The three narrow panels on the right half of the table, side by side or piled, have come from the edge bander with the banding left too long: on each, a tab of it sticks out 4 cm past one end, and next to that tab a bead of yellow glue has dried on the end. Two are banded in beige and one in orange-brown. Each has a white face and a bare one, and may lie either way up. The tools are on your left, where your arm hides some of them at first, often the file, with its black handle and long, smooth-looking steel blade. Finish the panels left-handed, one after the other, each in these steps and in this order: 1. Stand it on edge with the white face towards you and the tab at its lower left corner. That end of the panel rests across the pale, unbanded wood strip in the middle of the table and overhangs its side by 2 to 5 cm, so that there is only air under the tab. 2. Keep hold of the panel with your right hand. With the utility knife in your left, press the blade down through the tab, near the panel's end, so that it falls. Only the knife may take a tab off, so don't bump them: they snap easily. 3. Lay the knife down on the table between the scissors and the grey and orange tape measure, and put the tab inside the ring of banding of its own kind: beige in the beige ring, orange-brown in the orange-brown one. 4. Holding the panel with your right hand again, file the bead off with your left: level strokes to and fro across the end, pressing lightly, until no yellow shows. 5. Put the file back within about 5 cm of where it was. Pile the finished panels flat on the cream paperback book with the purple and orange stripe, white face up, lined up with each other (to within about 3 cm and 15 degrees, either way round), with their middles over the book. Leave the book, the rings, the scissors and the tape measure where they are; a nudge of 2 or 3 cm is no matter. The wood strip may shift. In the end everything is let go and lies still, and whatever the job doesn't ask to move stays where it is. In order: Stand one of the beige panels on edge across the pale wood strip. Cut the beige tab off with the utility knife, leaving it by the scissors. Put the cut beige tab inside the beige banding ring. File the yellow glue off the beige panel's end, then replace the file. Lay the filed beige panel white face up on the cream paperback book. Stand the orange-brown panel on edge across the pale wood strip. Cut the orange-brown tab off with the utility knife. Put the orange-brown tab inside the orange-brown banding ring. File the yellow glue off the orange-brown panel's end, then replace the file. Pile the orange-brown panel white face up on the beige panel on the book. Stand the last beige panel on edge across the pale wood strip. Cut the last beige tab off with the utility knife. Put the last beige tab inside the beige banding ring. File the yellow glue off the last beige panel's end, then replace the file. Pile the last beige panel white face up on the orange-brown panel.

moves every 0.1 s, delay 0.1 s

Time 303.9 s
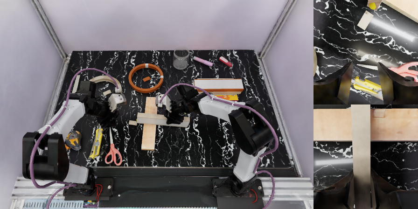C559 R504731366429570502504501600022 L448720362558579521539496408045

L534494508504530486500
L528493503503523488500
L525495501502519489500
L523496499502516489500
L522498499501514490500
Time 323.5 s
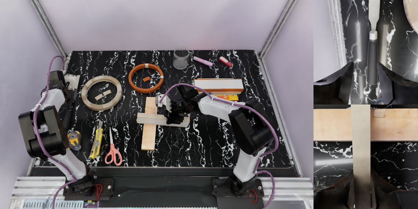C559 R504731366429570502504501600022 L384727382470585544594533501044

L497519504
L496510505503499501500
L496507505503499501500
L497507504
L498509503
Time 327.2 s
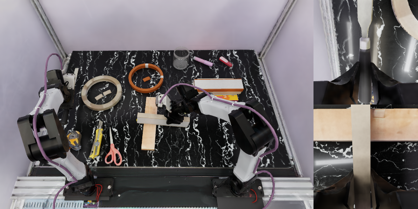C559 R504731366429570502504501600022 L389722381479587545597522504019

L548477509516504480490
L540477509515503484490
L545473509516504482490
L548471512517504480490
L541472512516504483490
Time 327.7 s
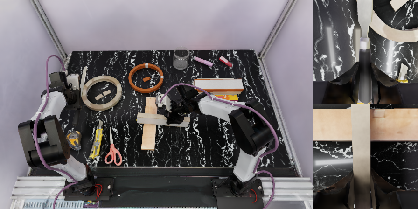C559 R504731366429570502504501600022 L402722380496586550600502504019

L545471511517505481490
L548469511517506480490
L541470511517505483490
L546468509516506480490
L548468508517507478490
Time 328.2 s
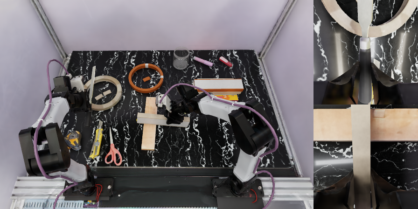C559 R504731366429570502504501600022 L415721377514583554598481503019

L541469508515506481490
L546468504515508479490
L549467502515509478490
L542468502514508481490
L546467498513509479490
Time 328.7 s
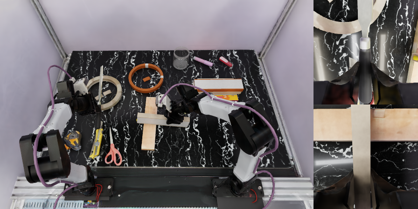C559 R504731366429570502504501600022 L428720374532576557592460501019

L547465496513510477490
L540467498513509480490
L544464492512511478490
L545461490511511477490
L539463492511511480490
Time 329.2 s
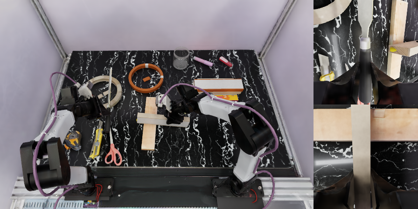C559 R504731366429570502504501600022 L439718370549567556582442498019

L541462486510512478490
L541461483509513476490
L536464484509512480490
L538462479508514478490
L538461477507515477490
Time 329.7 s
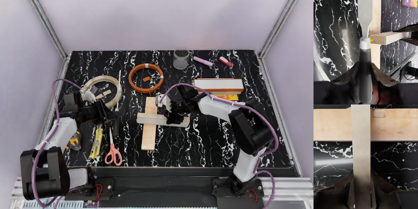C559 R504731366429570502504501600022 L450714363565556552568427495019

L532466481507513481490
L528477484504512484490
L523487489501510486490
L518489492502509489490
L516495495500508491490
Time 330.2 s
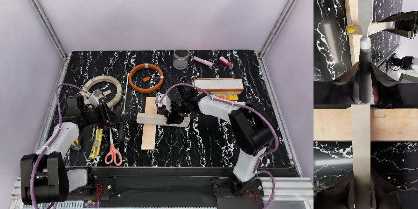C559 R504731366429570502504501600022 L457712357575548545555417496019

L514495498501507493490
L513497499501507493490
L513497499502506494490
L511494499503506494490
L511492500504506494490
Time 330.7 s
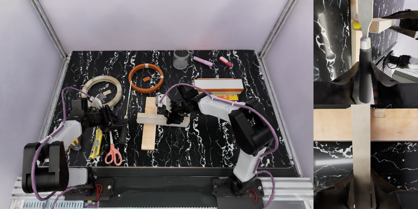C559 R504731366429570502504501600022 L459718356577550539553415504019

L510491501504506494490
L510492501504506495490
L511492501504506495490
L511489501506505495490
L510487502507505495490
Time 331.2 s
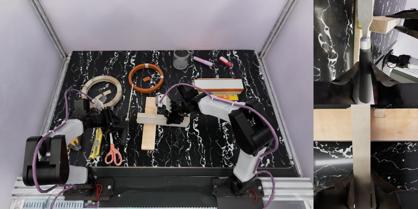C559 R504731366429570502504501600022 L459721355578552536552415508019

L508485502508505495490
L508484502508505495490
L508484502508505495490
L508484502508505495490
L508485501507505495490
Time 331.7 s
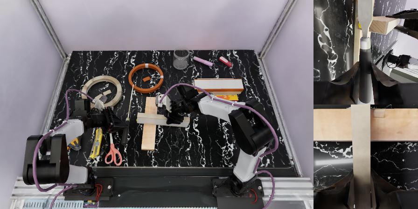C559 R504731366429570502504501600022 L460721356578551536552415507019

L506487500505504496490
L504489500504503497490
L502492500503501498490
L501495501
L500498501
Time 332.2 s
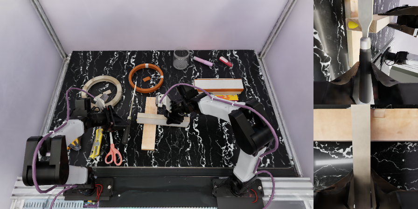C559 R504731366429570502504501600022 L462718356581546536549413501019

hold
L499502500
L499502500
L499502500
L499502500
L499502500
L499502500
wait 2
L503511494498499501490
L507521489498498501490
L512532482498497502490
L515536481499495503490
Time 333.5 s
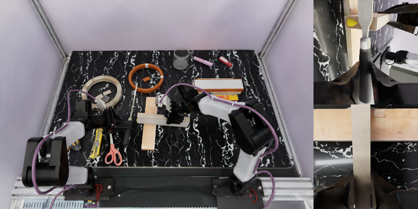C559 R504731366429570502504501600022 L463721353582546535548412502019

L517525486501497503490
L518513493504498502490
L512502493505500501490
L507499484504502500490
L502497480503503500490
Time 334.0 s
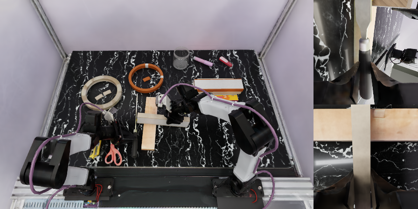C559 R504731366429570502504501600022 L469730344581549532550414505020

L500497479503503500490
L497500498
L494503516499500500490
L497505524
L500500529
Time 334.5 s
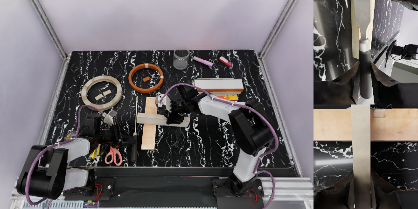C559 R504731366429570502504501600022 L469730341581549531550414506019

L504493513506503500490
L505491499507505499490
L504492484507506499490
L503493475505507499490
L500498483502506500490
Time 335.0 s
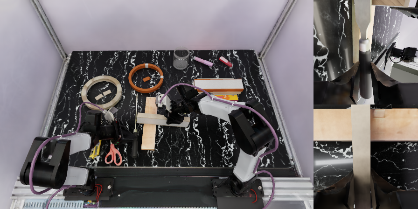C559 R504731366429570502504501600022 L470729344582548531550413504019

L497502497500504500490
L495504515
L495501529501501500490
L500497522503502499490
L506494508505504499490
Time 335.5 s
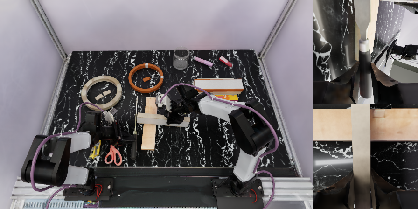C559 R504731366429570502504501600022 L469730344582550528550414506019

L507494488505506499490
L505495478504507499490
L502495478503506499490
L500497480502506499490
L497500500500504499490
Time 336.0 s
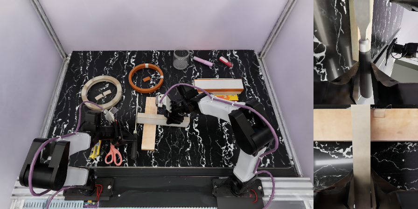C559 R504731366429570502504501600022 L470728342583548528550413501019

L494502517500502499490
L499502519500503499490
L504499519502503499490
L506495501504505499490
L506495487504507499490
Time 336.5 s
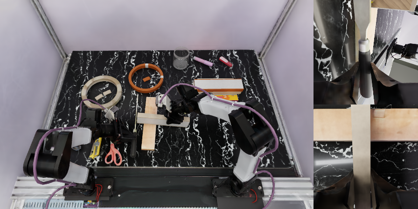C559 R504731366429570502504501600022 L469730345583550525550414504019

L504494478504507499490
L502494470503508499490
L490489476502505499490
L478485487501501499490
L478482506
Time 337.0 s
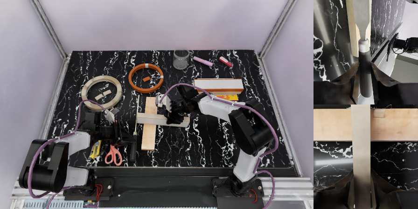C559 R504731366429570502504501600022 L469727340584549524550414499019

L483481520499502499490
L493481526500505499490
L497486520500506498490
L498491514499504498490
L499492512499504498490
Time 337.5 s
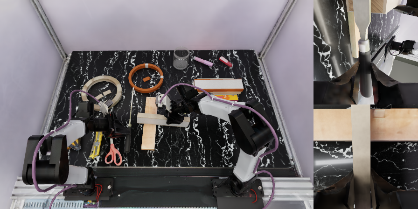C559 R504731366429570502504501600022 L463722348584549525551414499019

L499491513499504498490
L499491513500503498490
L499491510500503498490
L500492508500503498490
L500493508500503498490
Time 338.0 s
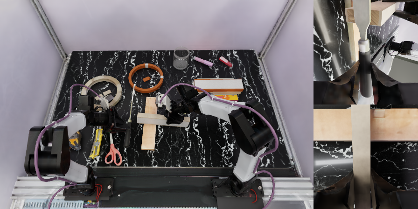C559 R504731366429570502504501600022 L463721353584549522551414499019

L500493509500502498490
L500493508500502498490
L500494505500502497490
L500494503500502497490
L500495501500502497490
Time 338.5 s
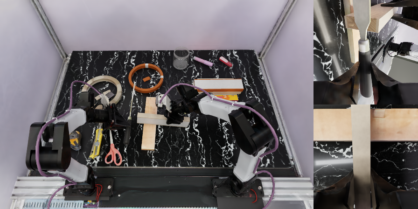C559 R504731366429570502504501600022 L463720355584550522551414499019

L500495501501502498490
L500495501
L500495501
L499496501
L499497501
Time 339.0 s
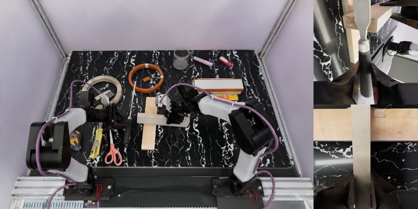C559 R504731366429570502504501600022 L463719356585549521550413498019

hold
hold
hold
hold
hold
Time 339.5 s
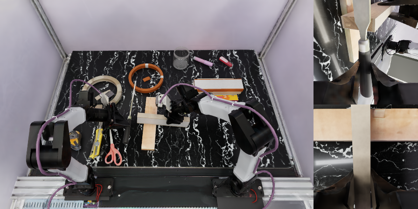C559 R504731366429570502504501600022 L463718356586548520549413497019

hold
L490494500
L480488500
L468482503501500504490
L463481503501501507490
L472487498499502507490
L475498498498502514490
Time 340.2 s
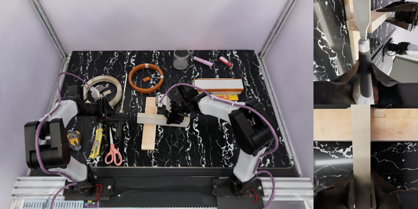C559 R504731366429570502504501600022 L453712361584549525552415494019

L475508501497501520490
L468514508498500527490
L461518515500499531490
R500500500500500500539 L455521516500498533490
R500500500500500500539 L451523515499497534490
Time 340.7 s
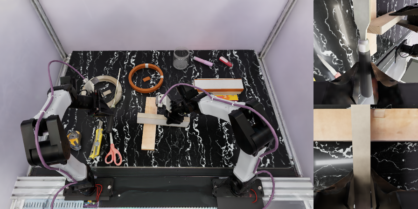C559 R504731366429570502504501600023 L444710366573563527567427490019

R503492500500500500536 L448524515499497535490
R507485499 L445523515499497535490
R507485499 L456519509498498528490
R511472498 L457517508498497526490
R516462499 L457515507498497526490
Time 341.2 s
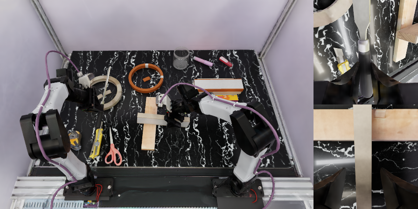C559 R505729365429570502504501600060 L430715373550582529587451491019

R519460499 L457513508499497525490
R522459499 L451512511499497528490
R522463495 L446512512499497530490
R519476493496499498500 L452510511499497527490
R515487492496499498500 L449509511499496529490
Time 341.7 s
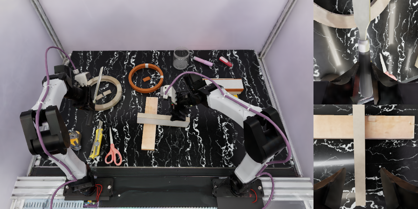C559 R509714367427568504504498600060 L418719376530591529595471492019

R510495492496499498500 L445508512499496530490
R508499493497499498500 L450505512500496527490
R506498496 L445504513500496529490
R505497497 L442503513500495531490
R505496498 L449502511500496528490
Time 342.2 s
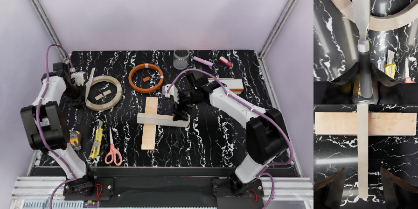C559 R511712366428570502503500600060 L406722379508596527600493493019

R504496499 L445503512500495530490
R503496500 L441503511500494532490
R502497500 L448500510500495528490
L453508509501495526490
L460512508501495523490
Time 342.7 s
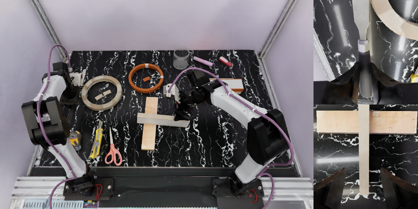C559 R512711365428570501503501600060 L393725382487596525599515494019

L464516507501495521490
L471521501500495517490
L476521497499496514490
L480517496500496512490
L481512497500496512490
